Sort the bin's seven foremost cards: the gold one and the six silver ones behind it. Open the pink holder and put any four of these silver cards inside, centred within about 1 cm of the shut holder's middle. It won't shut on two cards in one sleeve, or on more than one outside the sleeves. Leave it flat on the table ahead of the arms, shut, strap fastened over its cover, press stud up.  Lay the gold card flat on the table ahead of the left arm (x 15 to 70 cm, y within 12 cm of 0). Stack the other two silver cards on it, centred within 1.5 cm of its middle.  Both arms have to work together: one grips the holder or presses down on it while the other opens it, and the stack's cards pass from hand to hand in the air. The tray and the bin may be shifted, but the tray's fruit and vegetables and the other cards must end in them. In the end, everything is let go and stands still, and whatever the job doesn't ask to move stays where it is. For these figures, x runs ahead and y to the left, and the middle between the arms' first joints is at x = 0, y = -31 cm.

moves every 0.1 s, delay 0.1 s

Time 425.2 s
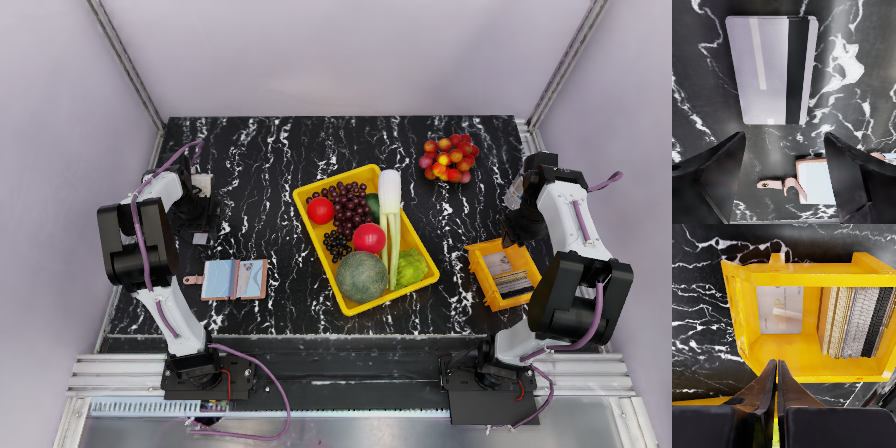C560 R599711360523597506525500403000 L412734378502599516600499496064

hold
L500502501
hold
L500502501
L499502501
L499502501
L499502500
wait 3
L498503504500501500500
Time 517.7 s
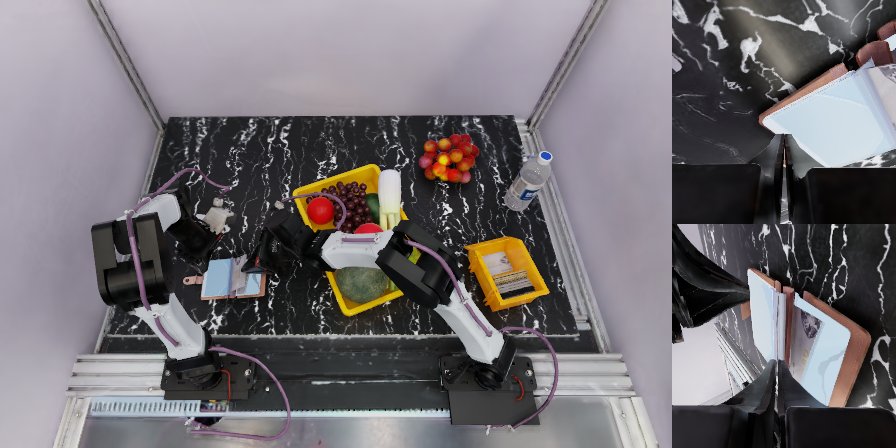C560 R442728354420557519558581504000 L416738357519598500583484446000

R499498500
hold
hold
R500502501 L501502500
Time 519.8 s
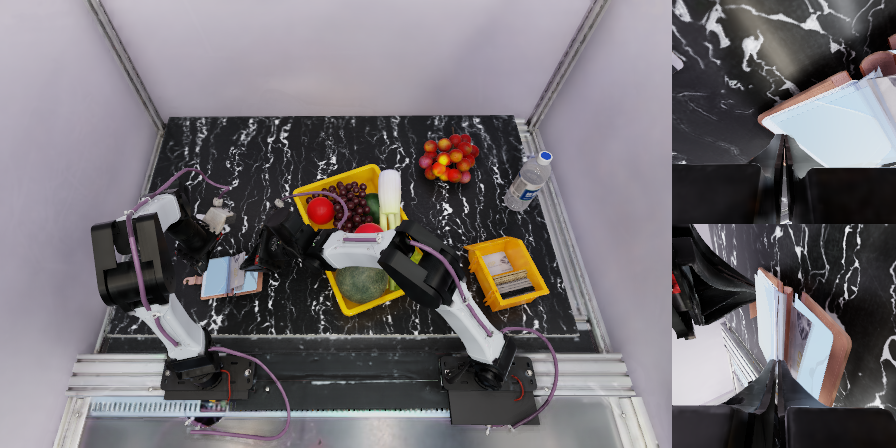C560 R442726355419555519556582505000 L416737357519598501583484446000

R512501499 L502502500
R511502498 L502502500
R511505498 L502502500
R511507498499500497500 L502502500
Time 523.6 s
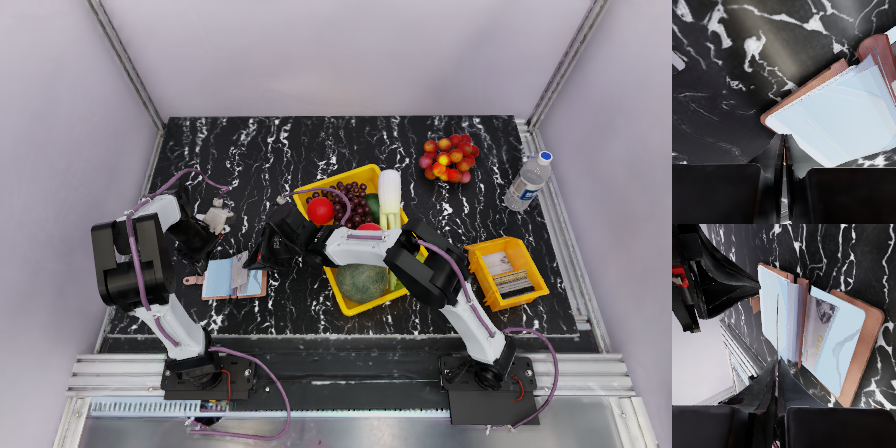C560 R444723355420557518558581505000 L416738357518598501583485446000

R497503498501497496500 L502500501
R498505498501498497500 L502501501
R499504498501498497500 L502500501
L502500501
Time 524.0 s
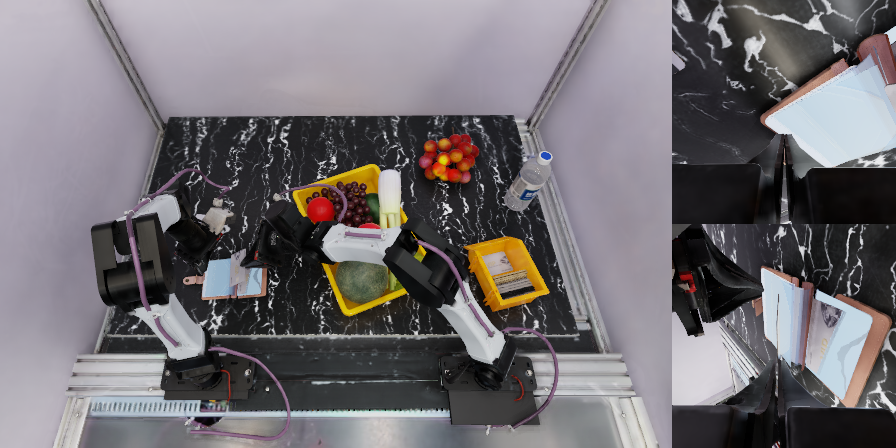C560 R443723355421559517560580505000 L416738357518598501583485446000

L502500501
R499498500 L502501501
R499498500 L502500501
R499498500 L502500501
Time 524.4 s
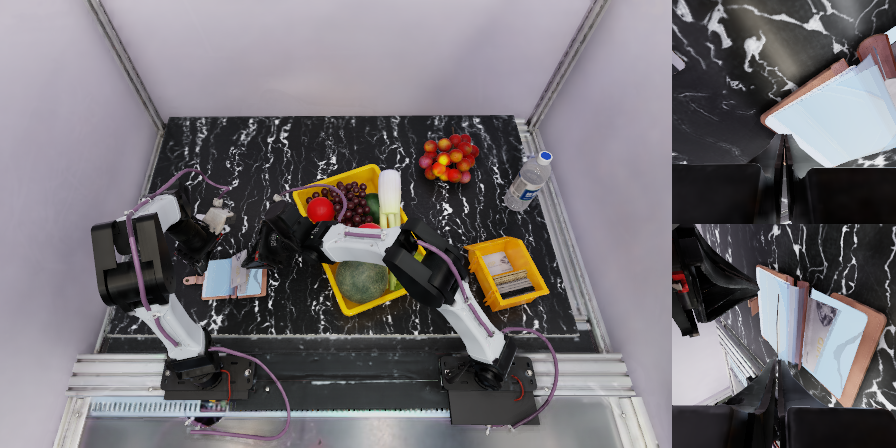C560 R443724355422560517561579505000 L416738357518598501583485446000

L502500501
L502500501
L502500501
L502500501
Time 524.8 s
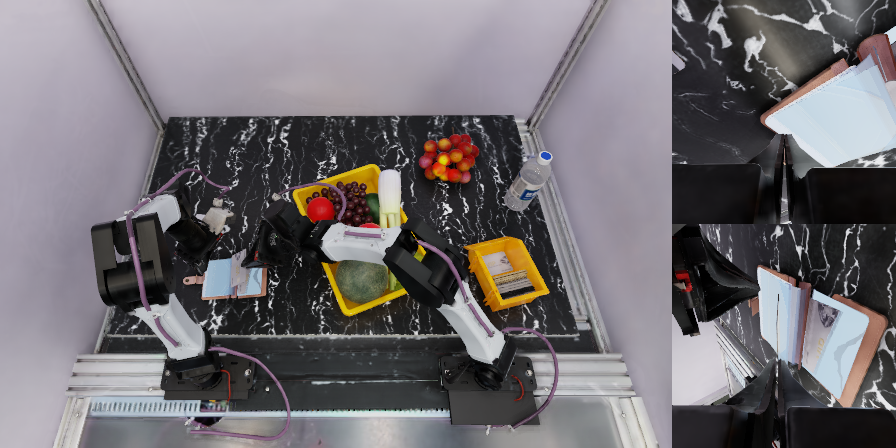C560 R443723355422560517562579507000 L416738357518598501583485446000

L502500501
L502500501
L502500501
L502500501
L502500501
L502500501
R498500501 L502500501
R497500502 L502500501
R498500502 L502500501
L502500501
L502500501
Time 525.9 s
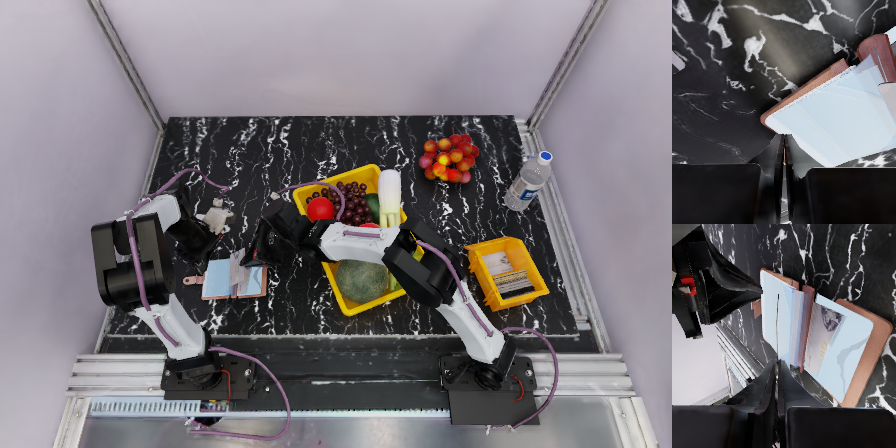C560 R442723356421559517561579507000 L416738357518598501583485446000

L502500501
R501503500 L502500501
R500504500 L502500501
R500506500 L502500501
R500506500 L502500501
R499505500 L502500501
R498503500 L502500501
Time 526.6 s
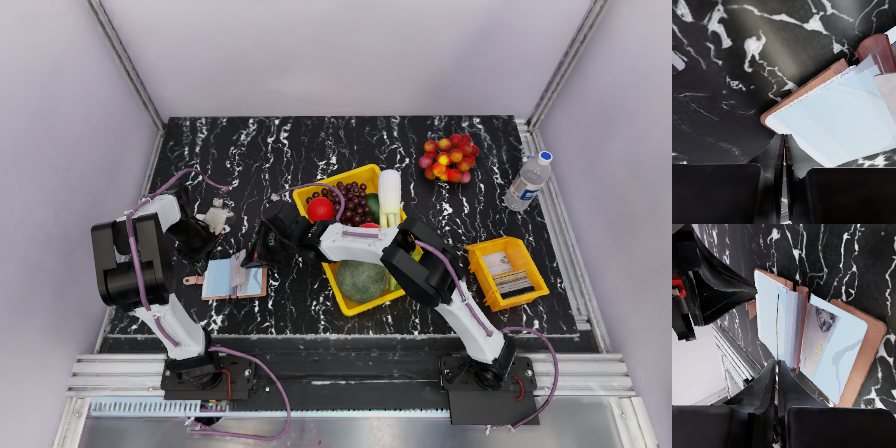C560 R442725356422560517562578507000 L416738357518598501583485446000

R497502500 L502500501
R497502500 L502500501
R496500500 L502500501
R496498500 L502500501
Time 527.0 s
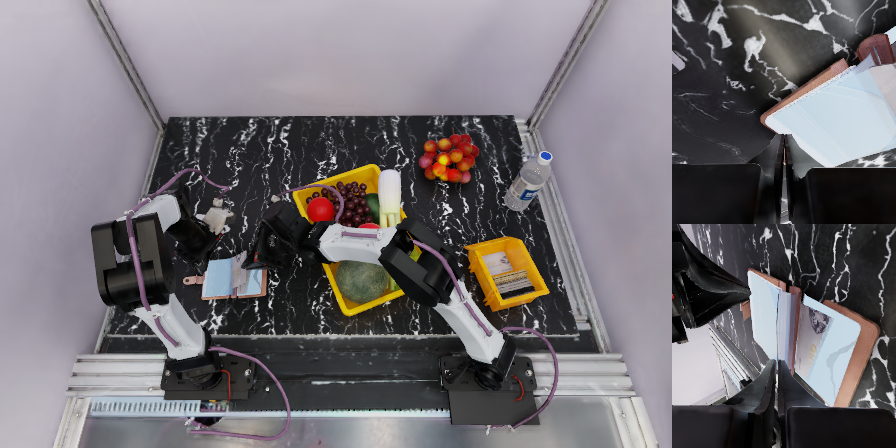C560 R442727356423561517563578506000 L416738357518598501583485446000

R496496500 L502500501
R497496500 L502500501
R497496501 L502500501
R497496501 L502500501
R497496501 L502500501
R498497501 L502500501
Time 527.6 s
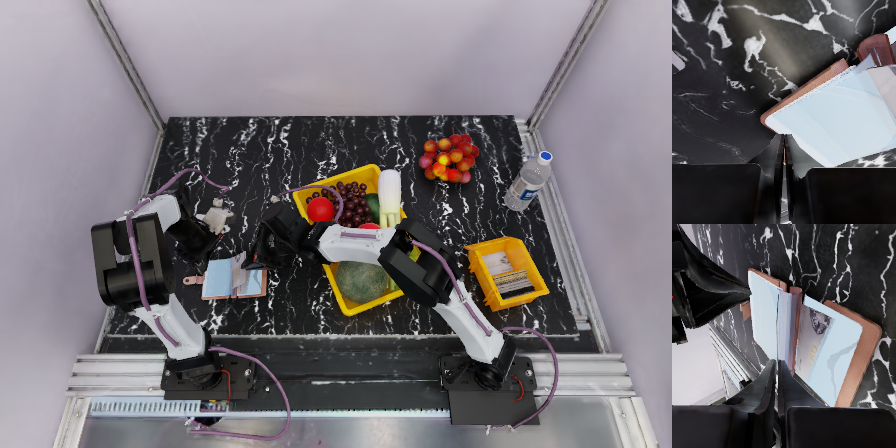C560 R442727356422561517562578507000 L416738357518598501583485446000

R499498501 L502500501
L502500501
L502500501
L502500501
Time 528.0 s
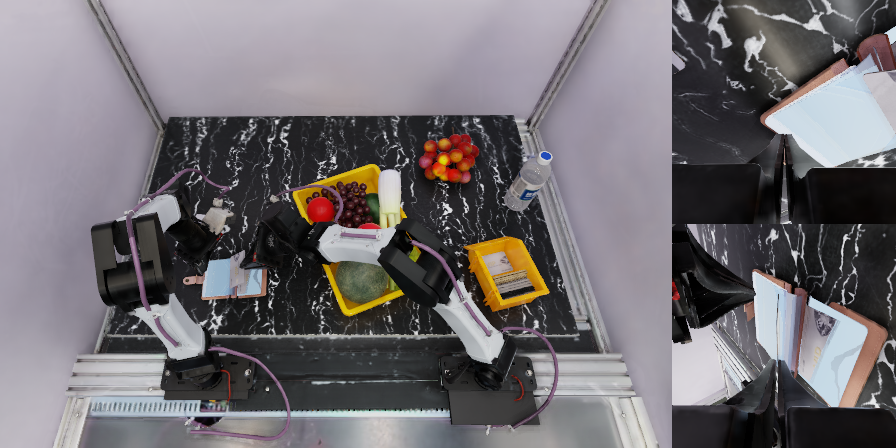C560 R441726356422560517561579507000 L416738357518598501583485446000

L502500501
L502500501
L502500501
R501498499 L502500501
R503496498 L502500501
R504496498 L502500501
R505497498 L502500501
R505497498 L502500501
R505497498 L502500501
R505497498 L502500501
R505497498 L502500501
R505498498 L502500501
R504497498 L502500501
R502495499 L502500501
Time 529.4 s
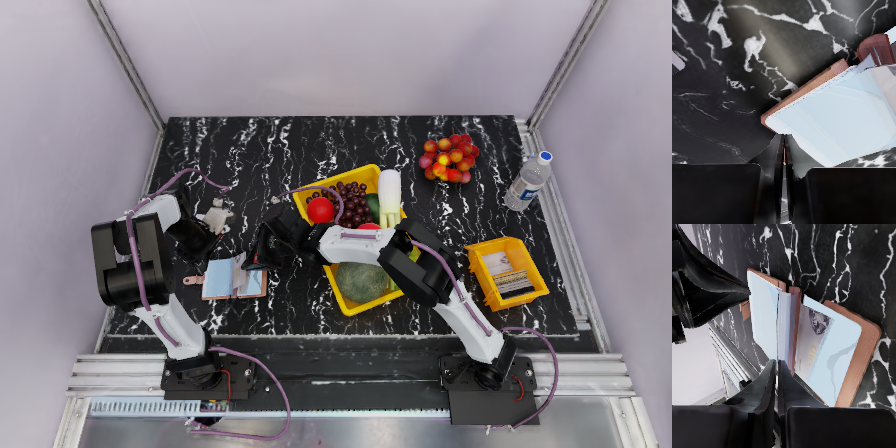C560 R442727355422560517562578507000 L416738357518598501583485446000

R502495499 L502501501
R501496500 L502501501
R500497500 L502501501
R499496500 L502500501
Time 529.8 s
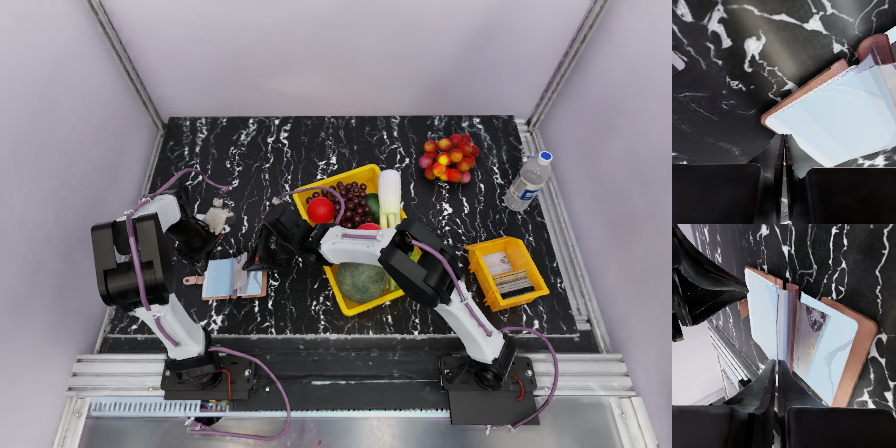C560 R443727355422561517562578506000 L416738357518598501583485446000

R499496500 L502500501
R499496500 L502500501
R499496500 L502500501
R499496500 L502501501
R499496500 L502500501
R500496501 L502501501
R500497501 L502500501
R500498500 L502501501
L502500501
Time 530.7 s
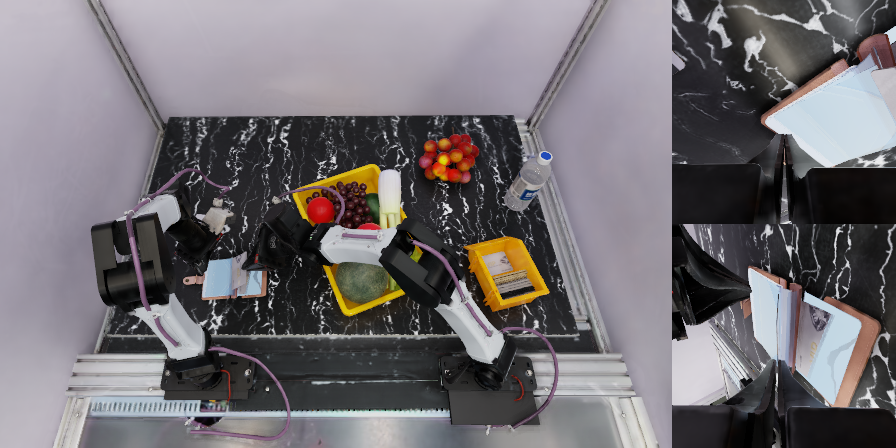C560 R443726355422560517562578507000 L416738357518598501583485446000

L502500501
L502500501
L502500501
L502501501
L502501501
R500501500 L502500501
R500502500 L502500501
R500503500 L502500501
R500504500 L502500501
R499505500 L502500501
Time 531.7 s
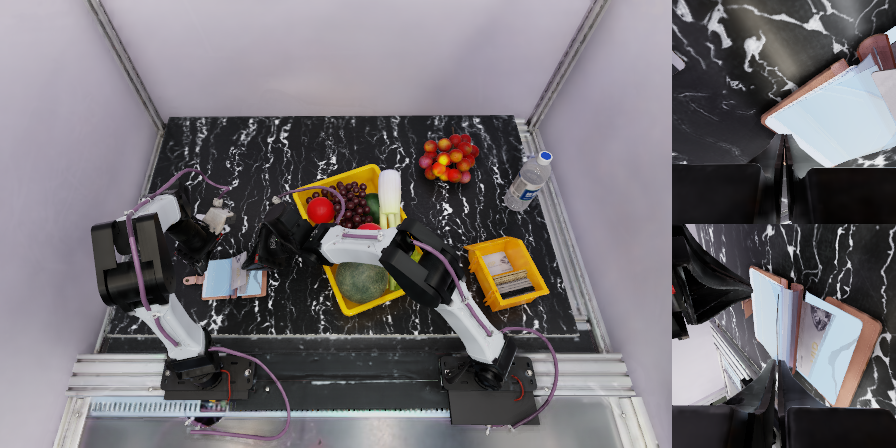C560 R443726355422560517561579507000 L416738357518598501583485446000

R499505500 L502501501
R498506500 L502500501
R497507500 L502500501
R498507500 L502500501
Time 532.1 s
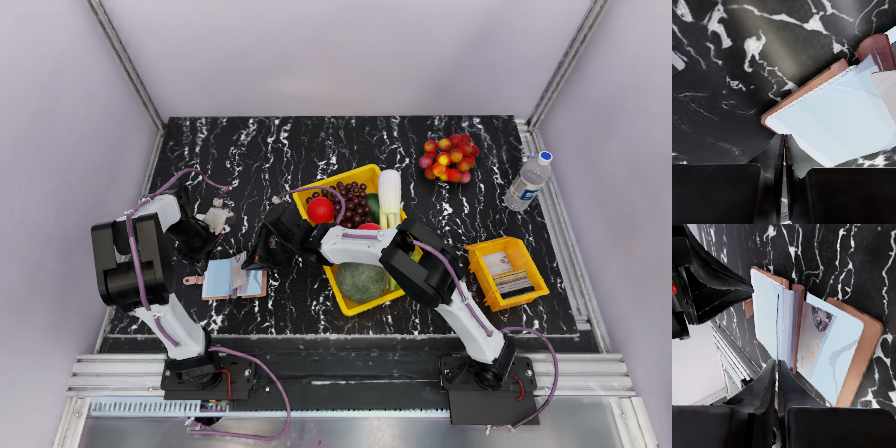C560 R442726355421559517561579507000 L416738357518598501583485446000

R498507501 L502500501
R498507501 L502501501
R498507501 L502500501
R498507500 L502500501
R498507501 L502500501
R498507501 L502500501
R498507501 L502500501
R498507500 L502500501
R498506500 L502500501
R499503500 L502501501
L502501501
L502501501
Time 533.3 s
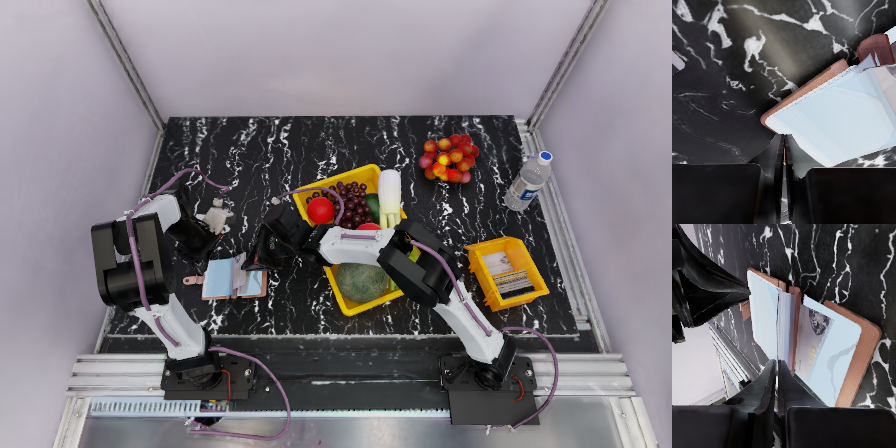C560 R442727355422560517561579507000 L416738357518598501583485446000

L502500501
L502500501
R502500500 L502500501
R503499500 L502500501
R505497500 L502500501
R507496500 L502501501
R507497500 L502500502
R507497500 L502501501
R506495498 L502500501
R506493498 L502500501
R506492498 L502500501
R506490498 L502500501
R505490498 L502500501
R503490498 L502500501
R502491498 L502501501
R500491499 L502500501
R501491500 L502501501
R501491500 L502500501
R502493499 L502500501
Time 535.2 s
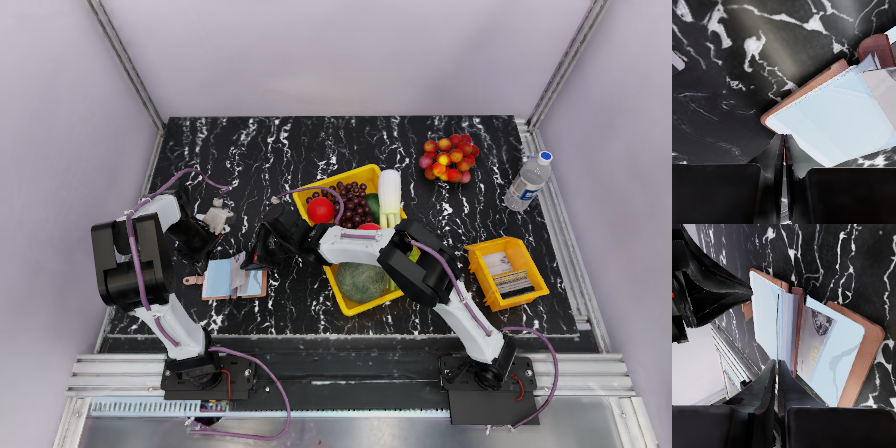C560 R442727356421559517561579507000 L416738357518598501583485446000

R502494499 L502500501
R502494499 L502500501
R502493499 L502501501
R501492499 L502501501
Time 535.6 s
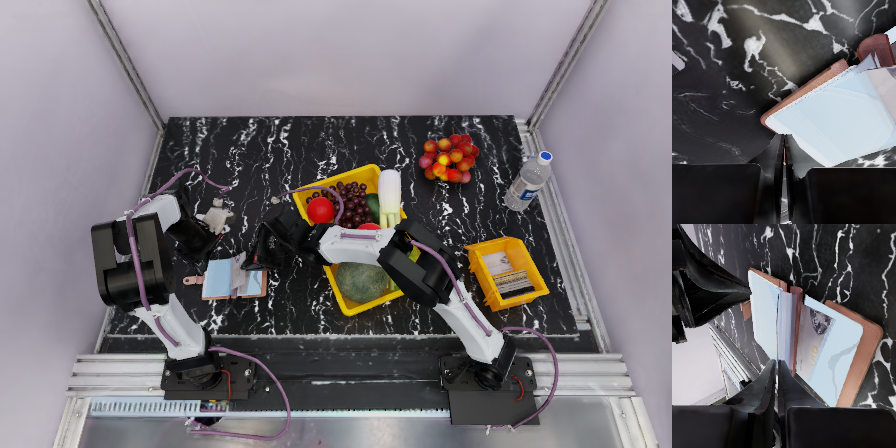C560 R442727355422560517562578507000 L416738357518598501583485446000

R500492500 L502500501
R500491500 L502500501
R500492500 L502501501
R500492500 L502500501
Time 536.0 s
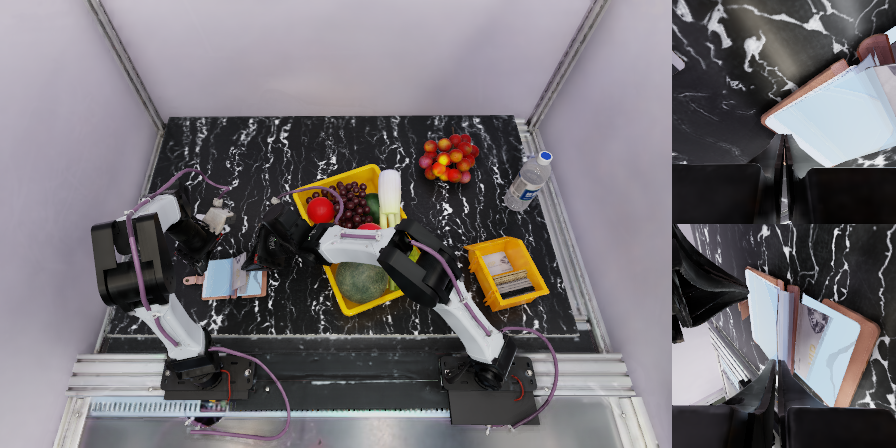C560 R442727355423561516563578506000 L416738357518598501583485446000

R499492500 L502500501
R499493500 L502500501
R499495500 L502500501
L502501501
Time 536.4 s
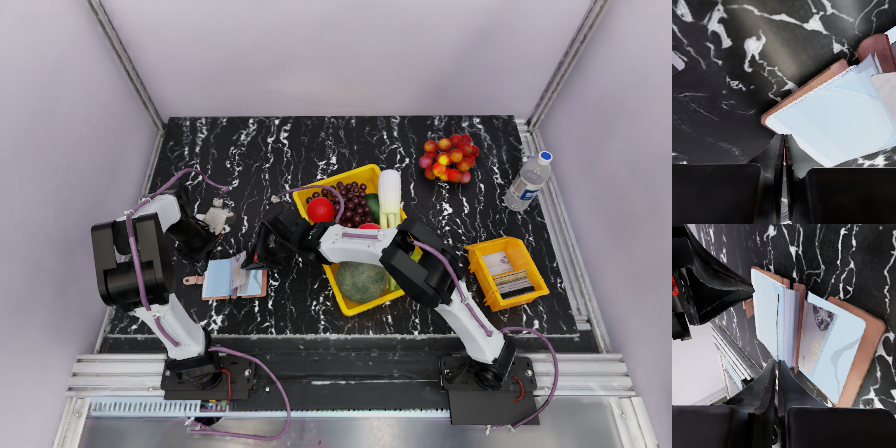C560 R442725355422560517562578507000 L416738357518598501583485446000

L502500501
L502501501
L502500501
L502500501
L502500501
L502500501
L502500501
L502500501
L502500502
R500503501 L502500501
R500504501500500501500 L502500501
R501506501 L502501501
R501507501 L502500501
R502510500499500501500 L502500501
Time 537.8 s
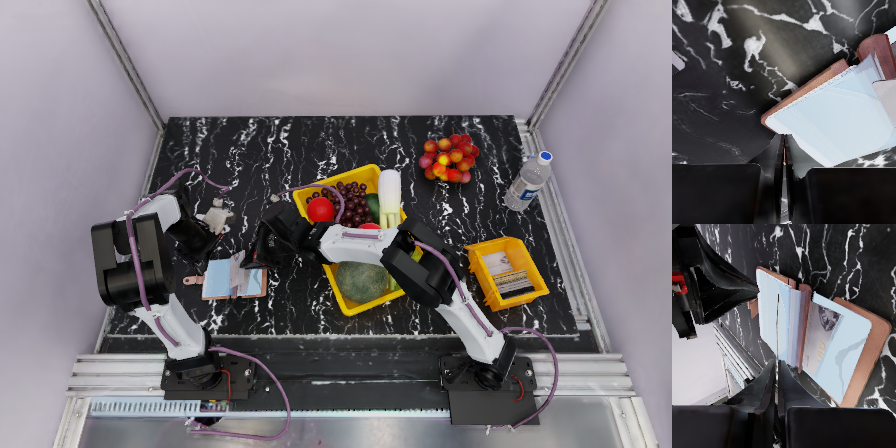C560 R442724355421559517561579507000 L416738357518598501583485446000

R503513499 L502500501
R503516499498500501500 L502501501
R504519498498500501500 L502501501
R502520498 L502500501
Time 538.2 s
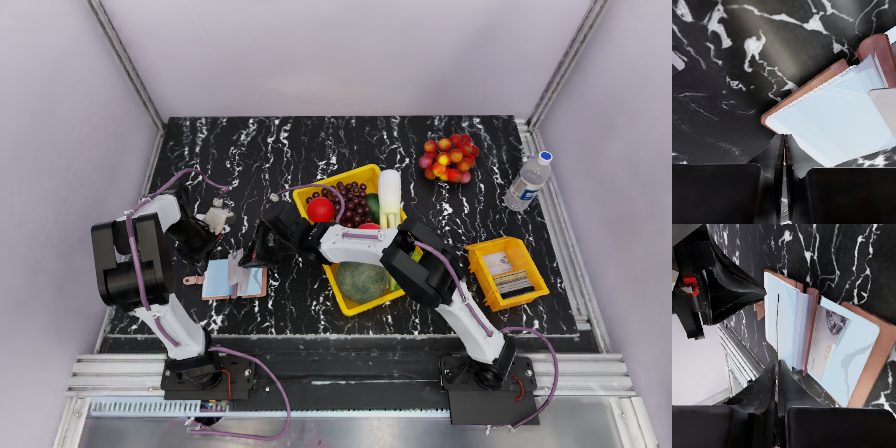C560 R441723356420557518559580508000 L416738357518598501583485446000

R501520498498500501500 L502500501
R499520498 L502500501
R499523498497500500500 L502500501
R501526497496500499500 L502500501
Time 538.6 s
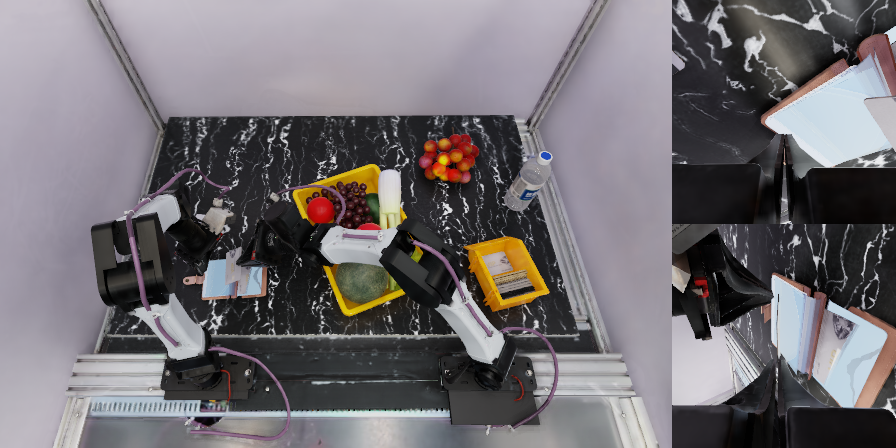C560 R440722356418554519556582509000 L416738357518598501583485446000

R502528496496499498500 L502500501
R503530496496499497500 L502500501
R504531495496499496500 L502501501
R504532495496499496500 L502501501
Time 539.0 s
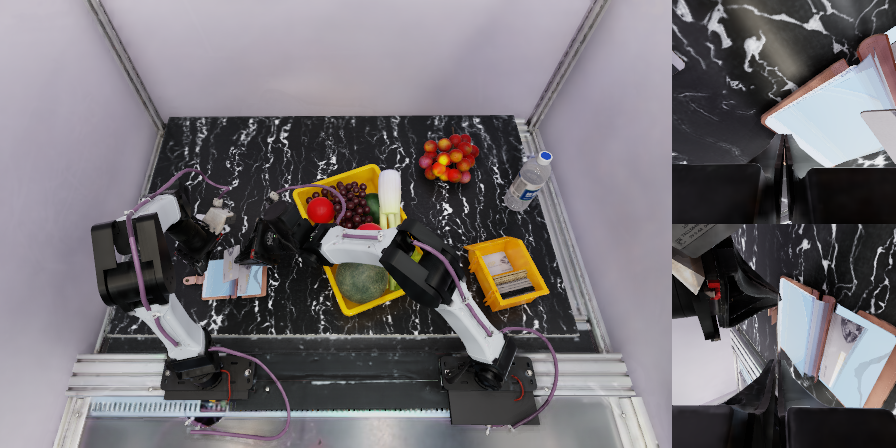C560 R439721357417552520554584509000 L416738357518598501583485446000

R505532495496499495500 L502500501
R505530495496499495500 L502500501
R505522495497499496500 L502500501
R502509496 L502500501
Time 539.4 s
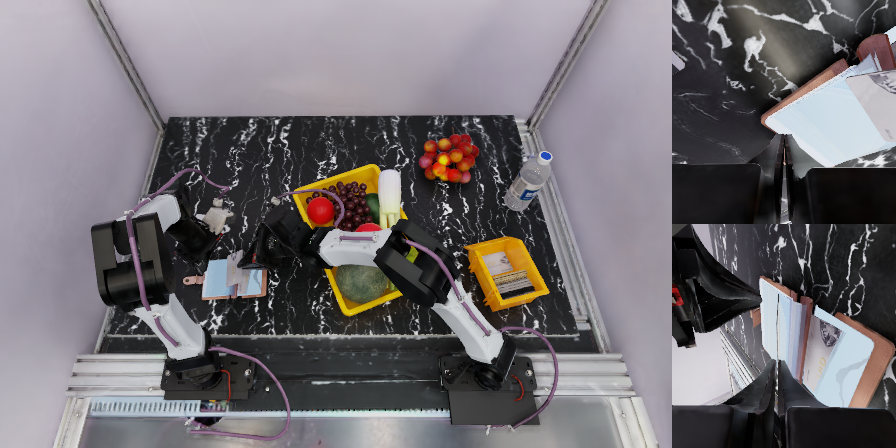C560 R440727356418554519556582507000 L416738357518598501583485446000

R503504497 L502500501
R503504497 L502500501
R502504498 L502501501
R502503498 L502501501
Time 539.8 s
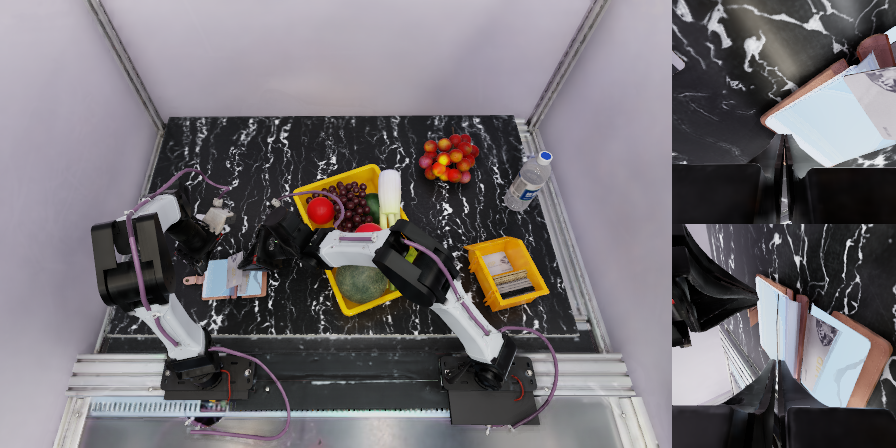C560 R440728356418554518556583506000 L416738357518598501583485446000

R502502499 L502500501
L502500501
L502500501
R501498500 L502501501
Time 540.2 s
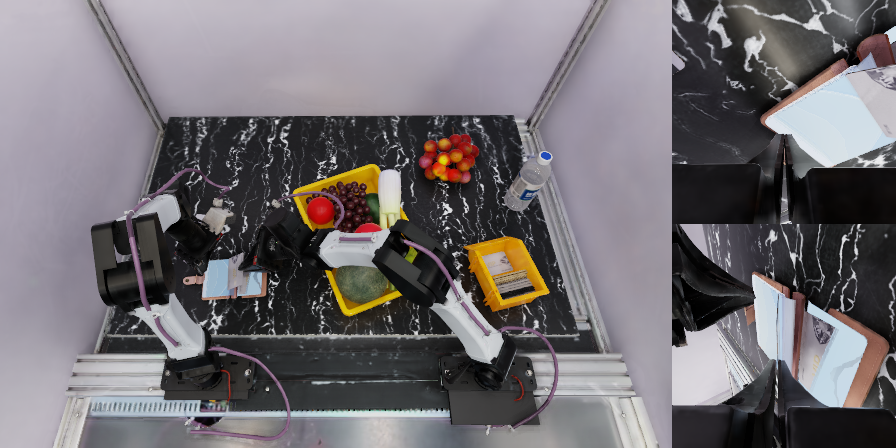C560 R440729355418555518557582506000 L416738357518598501583485446000

R502495500 L502500501
R503495500 L502501501
R504496500 L502501501
R504495500 L502501501
R504495500 L502500501
R504496500 L502500501
R504495500 L502500501
R504495500 L502500501
R504495500 L502501501
R503496501 L502500501
R502497501 L502501501
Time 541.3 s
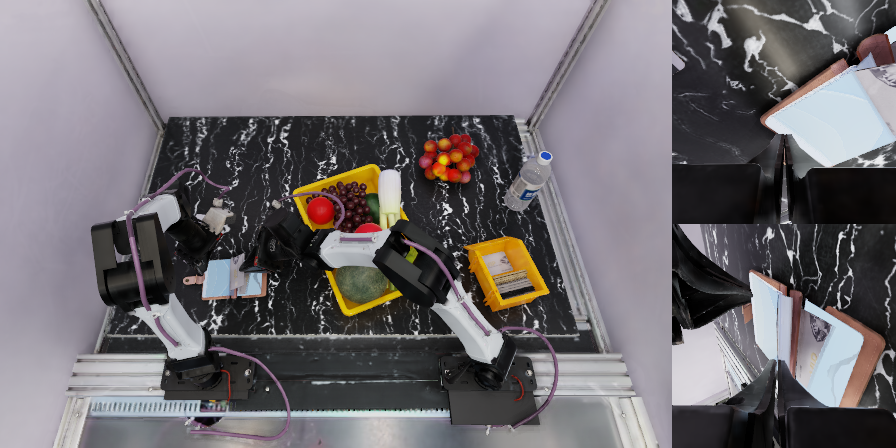C560 R441729355419556517557582507000 L416738357518598501583485446000

R500498501 L502500501
R499499501 L502500501
R499500501 L502500501
R499501502 L502501501
R499501502 L502500501
R499501502 L502500501
L502500501
L502501501
L502501501
L502500501
L502500501
L502500501
L502500501
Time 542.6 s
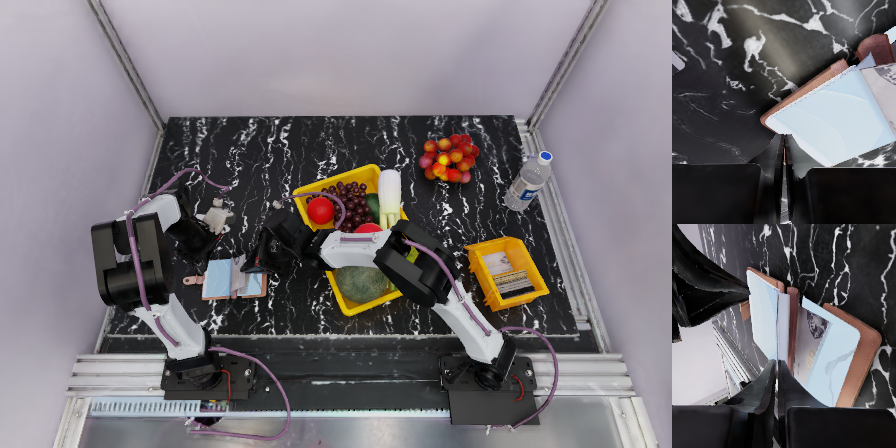C560 R441729355419556517558581507000 L416738357518598501583485446000

L502500501
L502500501
L502501501
L502500501
L502500501
L502500501
R495501501 L502500501
R491501500 L502500501
R484501500 L502500501
R479500501 L502501501
R474499499 L502501501
R472500497 L502501501
R470500495 L503501500
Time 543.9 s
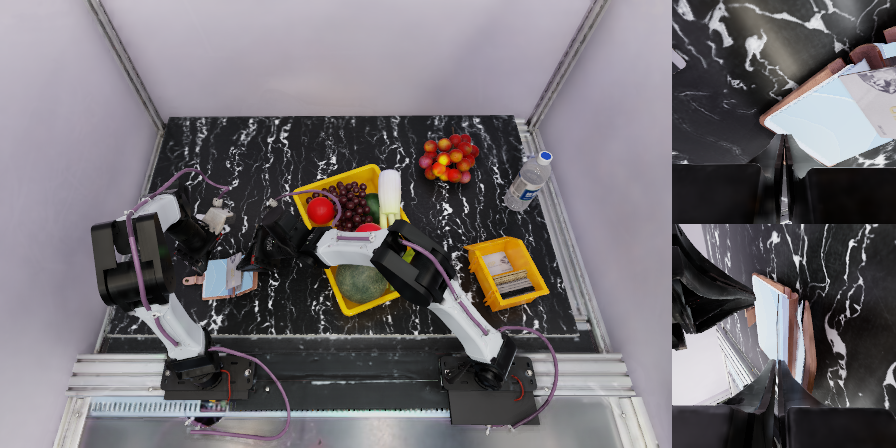C560 R437729356418555517557582507000 L416738357518598501583485446000

R475500494 L503501500
R485501498 L503500500
R493501502498503498500 L503500500
R498501503498503498500 L503500500
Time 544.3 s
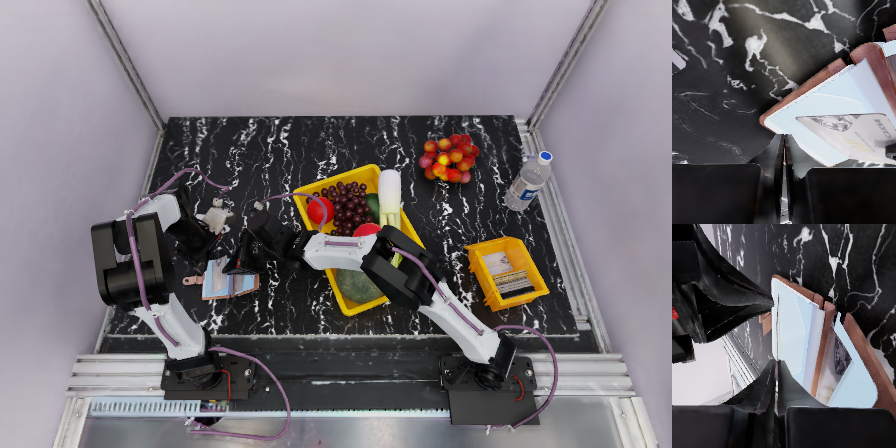C560 R430728353417554516555583509000 L416738357518598501583485446000

R498501503498503498500 L503500500
R498501503499502498500 L503501501
R498501503499502498500 L503501501
R498501503 L503501501
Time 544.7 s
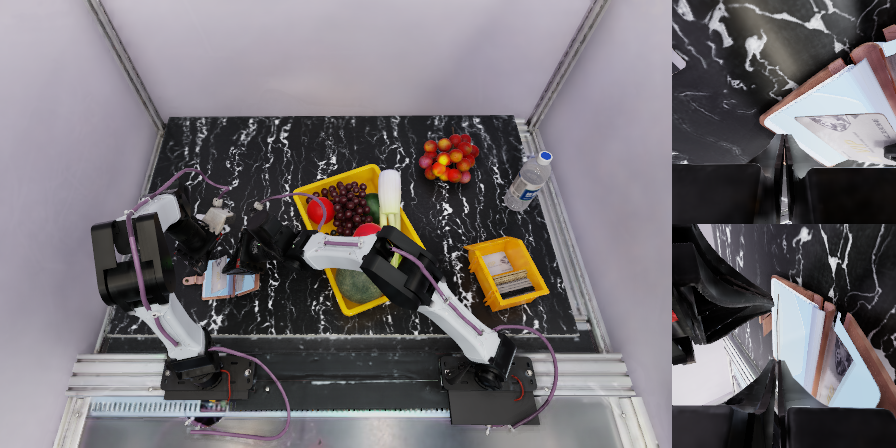C560 R430729354417554516556583508000 L416738357518598501583485446000

R499500502 L503500500
L503500500
L503500500
L503500500
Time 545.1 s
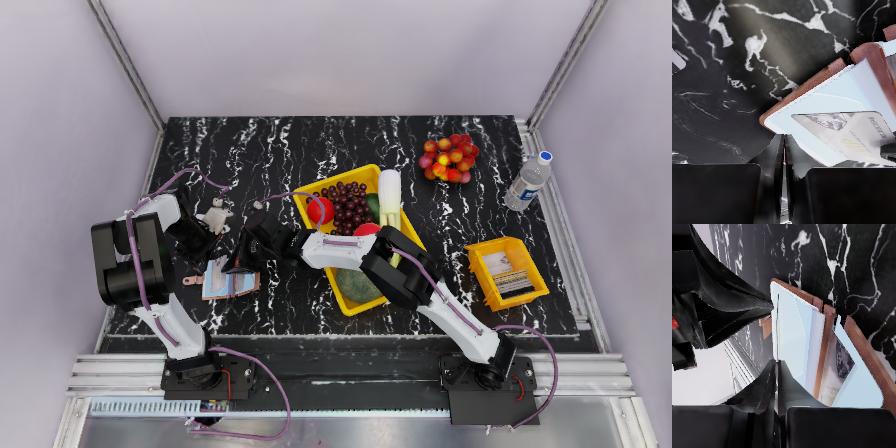C560 R430729354418555516557582506000 L416738357518598501583485446000

L503501500
L503501501
R501497500 L503501501
R503494499 L503500500
R507493499 L503500500
R511493498 L503500500
R517493498 L503500500
R523494498 L503501500
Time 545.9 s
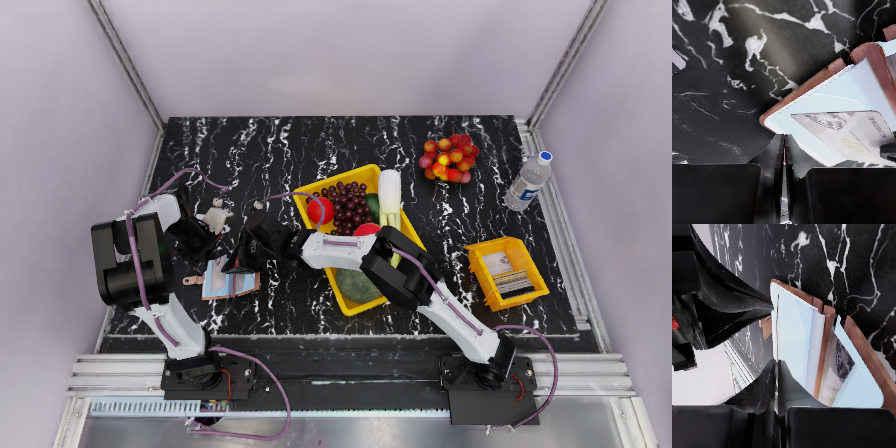C560 R430729354418555517557582506000 L416738357518598501583485446000

R527494497 L503501501
R528494498 L503501500
R528494500 L503500500
R527494501 L503500500
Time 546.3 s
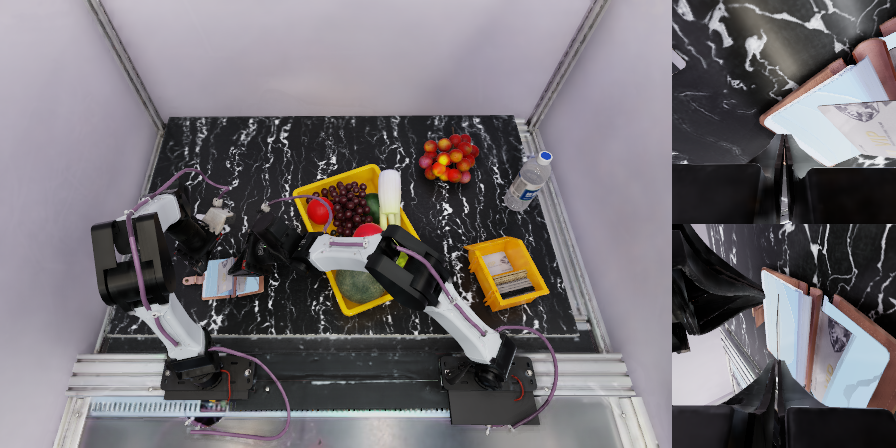C560 R435729353419555517557582505000 L416738357518598501583485446000

R522494501 L503500500
R516494500 L503501500
R512494500 L503501500
R511494499 L503501500
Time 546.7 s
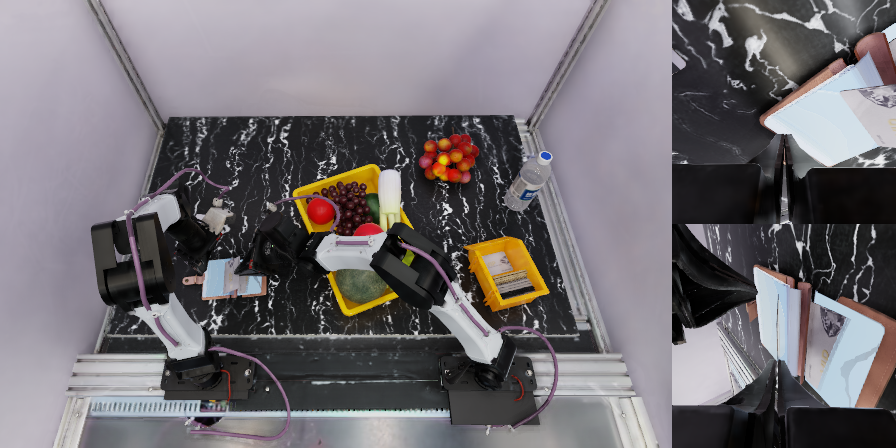C560 R438729353419555518557582505000 L416738357518598501583485446000

R511494499 L503500500
R511494499 L503500500
R510494499 L503500500
R506494500 L503501500
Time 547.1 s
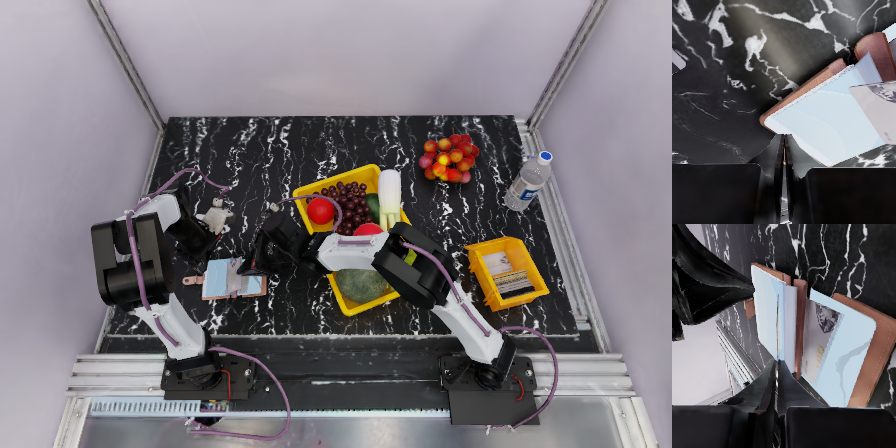C560 R440729353419556517558582506000 L416738357518598501583485446000

R501493499 L503500500
R498492498 L503500500
R496490498 L503500500
R494488499500500504500 L503501500
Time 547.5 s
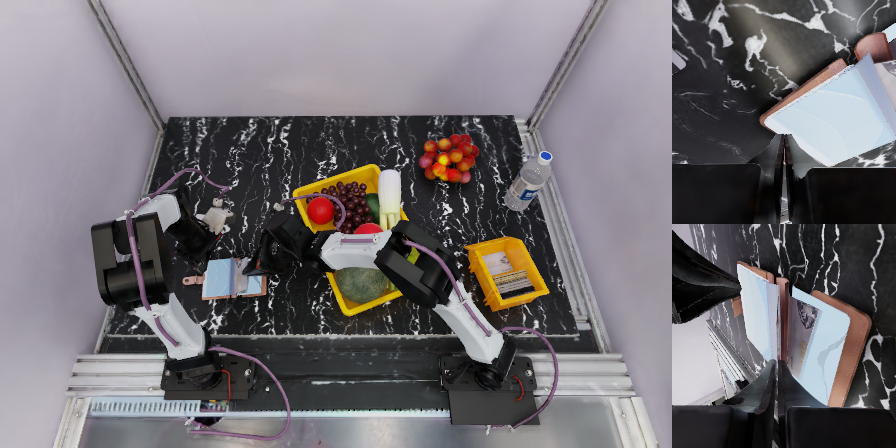C560 R443730353421558517560580506000 L416738357518598501583485446000

R494488499500500504500 L503500500
R495489499500500504500 L503500500
R495491499500500503500 L503500500
R495493500 L503500500
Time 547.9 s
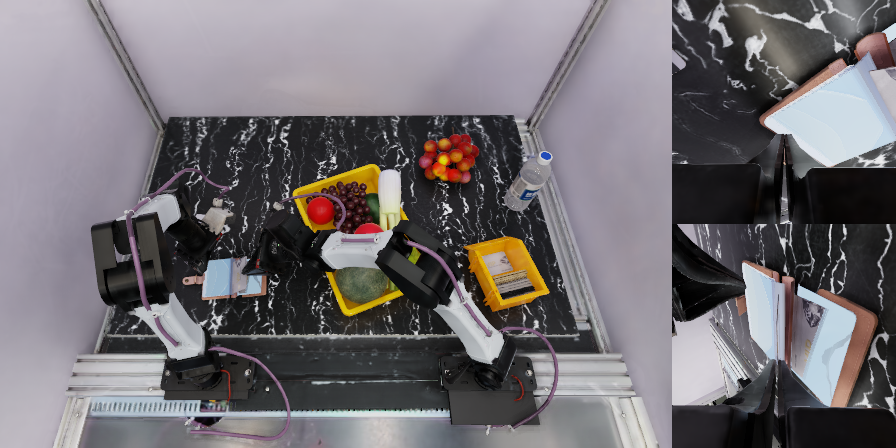C560 R442729353420558517559580507000 L416738357518598501583485446000

R496495500 L503500500
R497497501 L503500500
R497498501 L503500501
R498498501 L503500501
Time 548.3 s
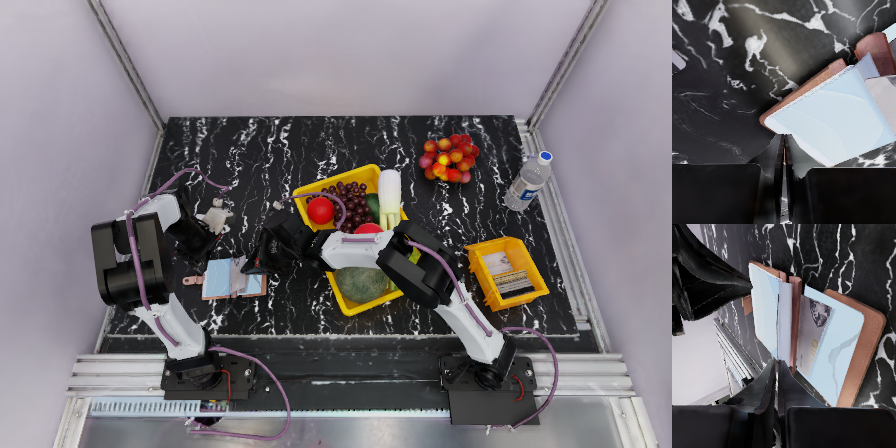C560 R442728353419556517558581506000 L416738357518598501583485446000

L503500500
L503500500
L503500501
R498500501 L503500501
R498501501 L503500501
R498501501 L503500501
R498501502 L503500501
R498501502 L503500501
R498501501 L503500501
R499503501 L503500501
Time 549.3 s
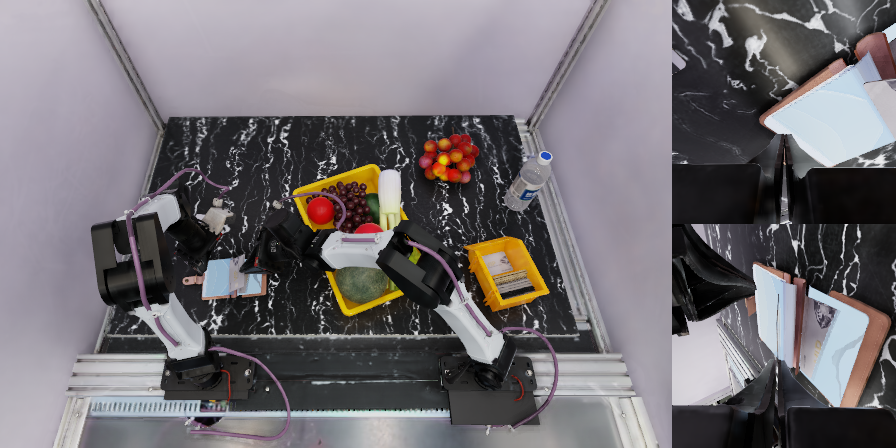C560 R441727354419556517557582506000 L416738357518598501583485446000

R500507500 L503500501
R500508500 L503500501
R500510500 L503500500
R501511500 L503500501
R501513500 L503500501
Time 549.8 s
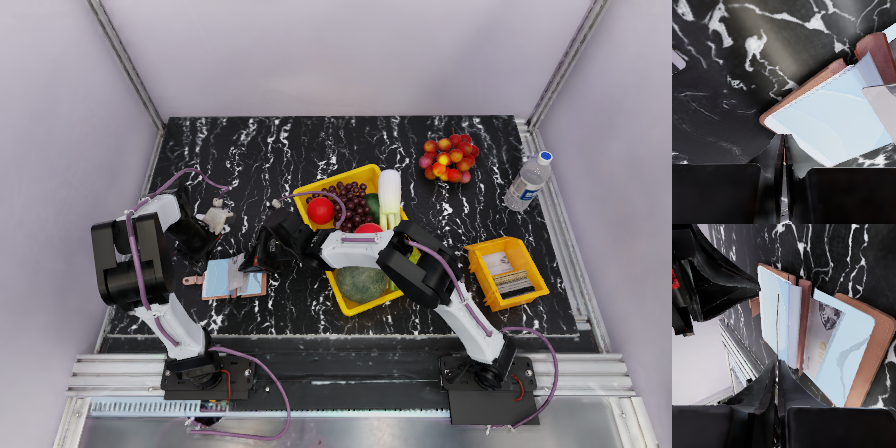C560 R441726354418555517556582507000 L416738357518598501583485446000

R501513500 L503500501
R502514500 L503500501
R502515499 L503500501
R502515499 L503500501
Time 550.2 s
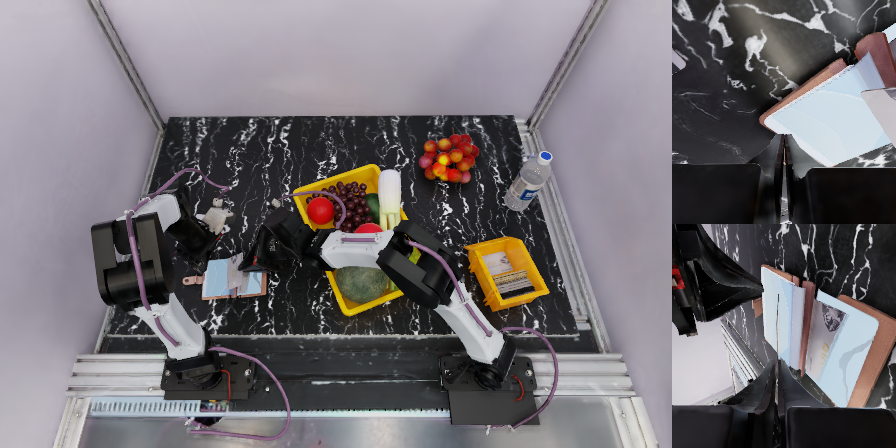C560 R440726354418554518556583507000 L416738357518598501583485446000

R502515499 L503500501
R502515499 L503500501
R503515499 L503500501
R502510499 L503500501
R502505499 L503500501
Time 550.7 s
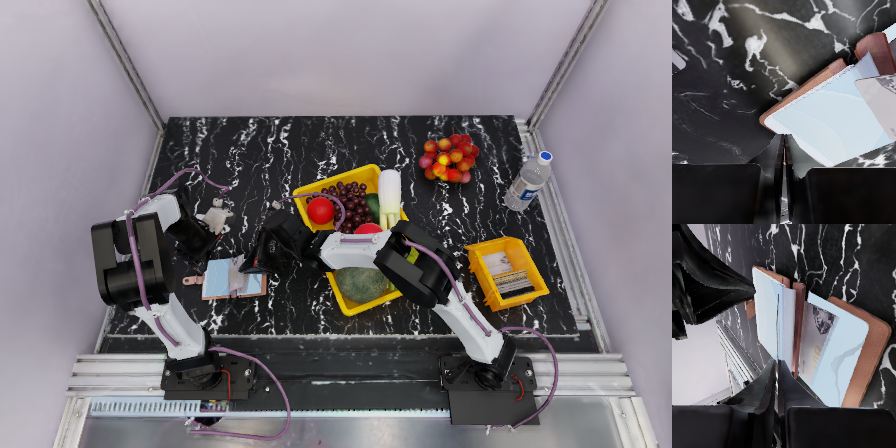C560 R441728354418555517557582506000 L416738357518598501583485446000

R501502499 L503500500
R502502500 L503500501
R502502500 L503500500
R502502499 L503500501
R501502499 L503500501
R501502499 L503500501
R502502499 L503500501
R502502500 L503500501
R502502499 L503500501
R501502499 L503500501
R497502499 L503500501
R493503499 L503500500
R487502498 L503500501
R481501498 L503500501
R476499497 L503500500
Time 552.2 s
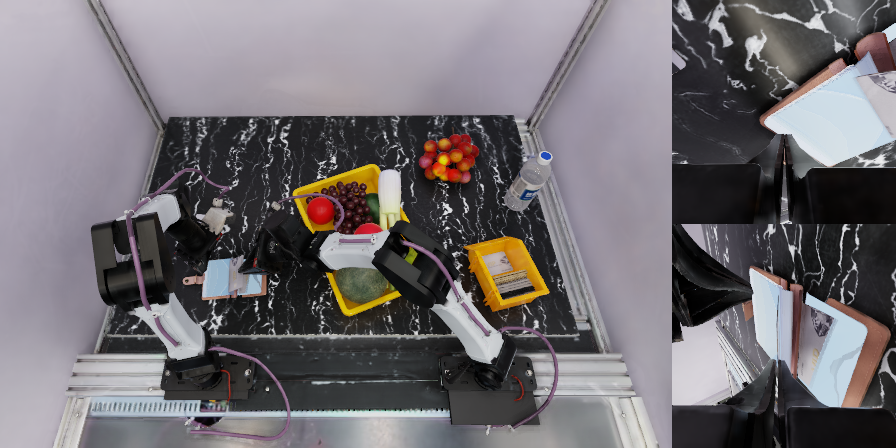C560 R440729354418555517557582506000 L416738357518598501583485446000

R474498495 L503500500
R474498495 L503500500
R476497495 L503501500
R482497496 L503500500
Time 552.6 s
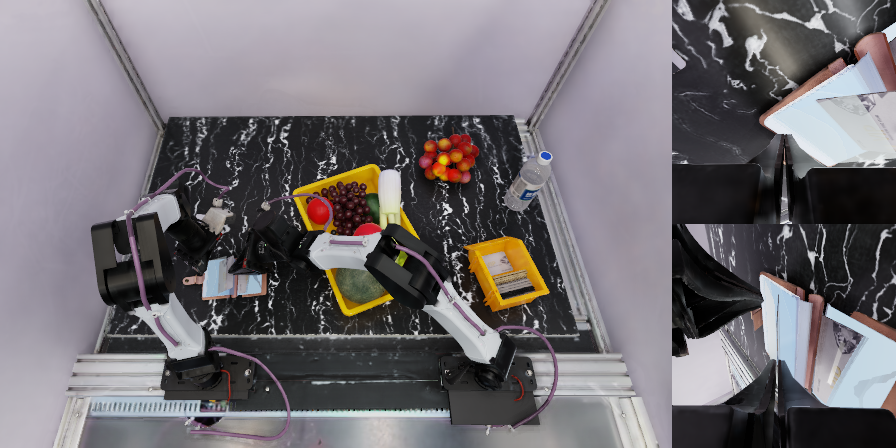C560 R433729354418555516557582506000 L416738357518598500583485446000

R489498497 L503500500
R493497499 L503500500
R494497498 L503500500
R494497499 L503500500
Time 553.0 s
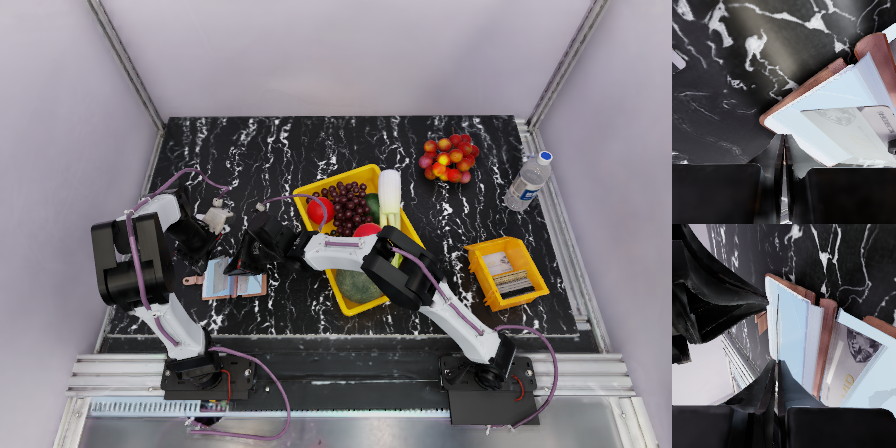C560 R431729353418555516557582506000 L416738357518598500583485446000

R494498499 L503500500
R494498499 L503500500
R495498498 L502500500
R496499499 L502500500
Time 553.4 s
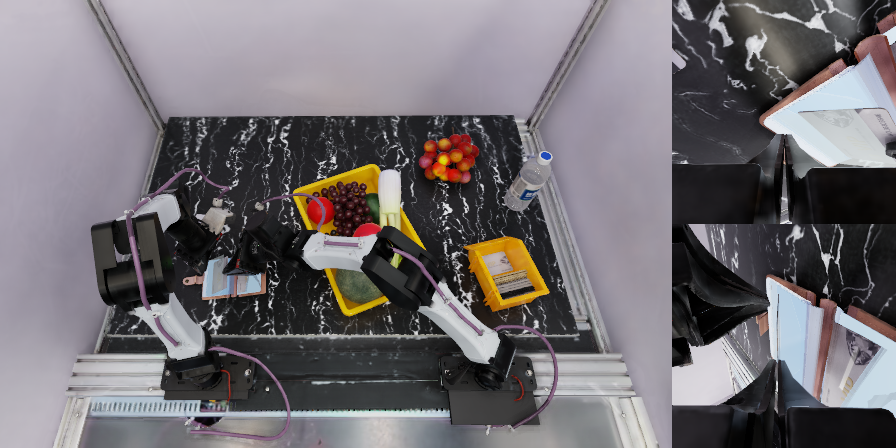C560 R431729353419556516558581505000 L415738357518598500583485446000

R497499499 L502500500
R498499499 L503500500
L503500500
L502500500
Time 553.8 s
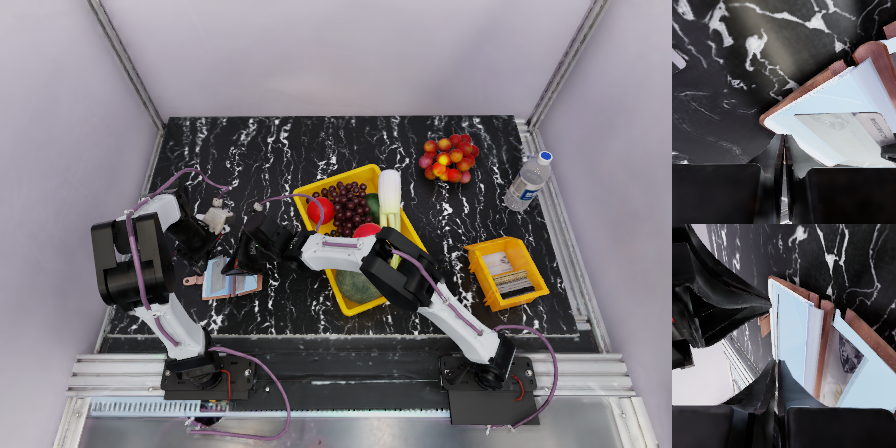C560 R430729353419556517558581506000 L415738357518598500583485446000

L502500500
L502500500
R500499499500499501515 L503500500
R500499499500499501515 L503500500
R500499499500499501513 L502500500
